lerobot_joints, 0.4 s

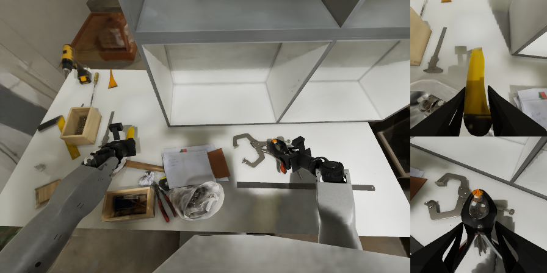R joints 20 -7 -16 110 22 -32 52, 450 -306 83, 64 34 -69, 48 -87 2, 62. L joints -20 49 -5 -113 69 35 -35, 480 396 122, 65 8 -76, 14 -99 2, 40. Torso joints -66. Base. Head 0 62. Camera 159 60 797, 47 0 -88, 0 -100 0
{"right_j1.pos": 20.2, "right_j2.pos": -7.0, "right_j3.pos": -16.3, "right_j4.pos": 109.9, "right_j5.pos": 22.2, "right_j6.pos": -32.1, "right_j7.pos": 51.8, "right_grip.pos": 69, "left_j1.pos": -20.1, "left_j2.pos": 48.5, "left_j3.pos": -5.0, "left_j4.pos": -113.1, "left_j5.pos": 69.2, "left_j6.pos": 34.9, "left_j7.pos": -34.7, "left_grip.pos": 44, "t1.pos": -66.1, "forward.pos": 0.0, "left.pos": 0.0, "turn_left.pos": 0.0, "pan.pos": 0.0, "tilt.pos": 62.1}

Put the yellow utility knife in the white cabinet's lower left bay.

{"right_j1.pos": 16.4, "right_j2.pos": -4.1, "right_j3.pos": -13.5, "right_j4.pos": 107.9, "right_j5.pos": 24.5, "right_j6.pos": -35.4, "right_j7.pos": 47.9, "right_grip.pos": 24, "left_j1.pos": -16.4, "left_j2.pos": 47.2, "left_j3.pos": -11.7, "left_j4.pos": -114.7, "left_j5.pos": 67.0, "left_j6.pos": 35.7, "left_j7.pos": -36.4, "left_grip.pos": 0, "t1.pos": -66.1, "forward.pos": 0.0, "left.pos": 0.1, "turn_left.pos": 0.0, "pan.pos": 0.0, "tilt.pos": 62.1}
